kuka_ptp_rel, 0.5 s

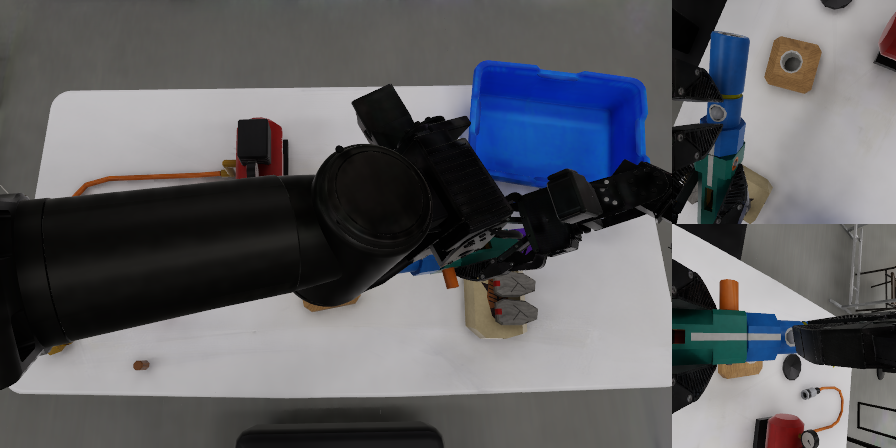R joints 68 -147 -7 -75 -87 -50 53, 438 -163 202, -16 78 -61, 98 19 0, 46. L joints 65 174 68 -89 -154 -10 69, 424 -91 275, -1 -2 -100, 44 -90 1, 20. Camera 302 -1 849, 27 1 -96, 0 -100 -1

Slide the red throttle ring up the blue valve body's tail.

R: GRIP(35.0)
L: PTP_REL {A1 -6.98, A2 -16.20, A3 3.05, A4 -20.42, A5 5.64, A6 -12.72, A7 -8.90}
L: GRIP(60.9)
